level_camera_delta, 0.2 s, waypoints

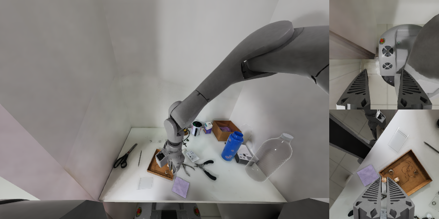R 45 576 299, 0 100 0, -59 0 81, 18. L -201 922 60, 0 98 18, 100 0 0, 119. Base. Camera 631, 0 50 87, 100 0 0

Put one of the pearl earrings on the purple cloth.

R513499485500477500496 L500500500 B500500500
